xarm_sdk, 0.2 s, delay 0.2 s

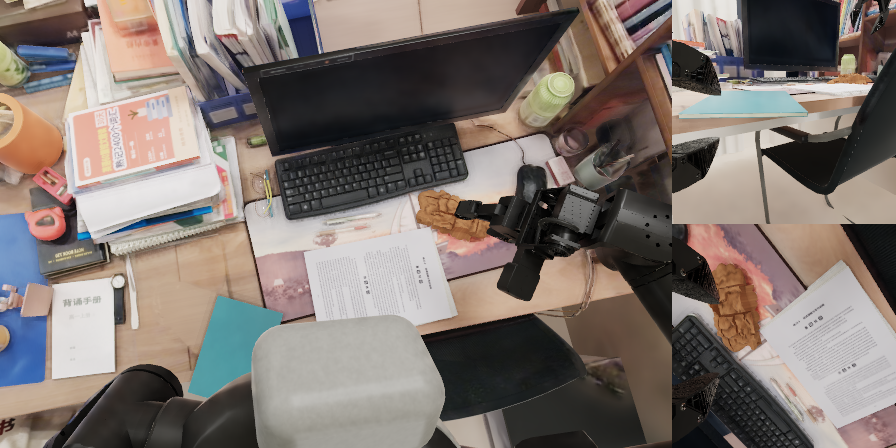R 394 -223 210, 14 30 -94, 23 92 33, 69. L -63 267 9, 91 -33 -23, -22 8 -97, 43. Camera 154 7 1118, 21 3 -98, 16 -99 0
right.set_servo_cartesian([394.4, -223.3, 209.6, 160.9, 3.4, 164.8])
right.set_gripper_position(638)
left.set_servo_cartesian([-63.1, 266.7, 8.5, -103.3, 0.0, -110.0])
left.set_gripper_position(391)

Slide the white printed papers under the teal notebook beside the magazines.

right.set_servo_cartesian([335.6, -198.4, 103.5, 164.6, 1.4, 187.6])
right.set_gripper_position(651)
left.set_servo_cartesian([-61.8, 264.9, 9.3, -103.1, -0.1, -110.6])
left.set_gripper_position(382)
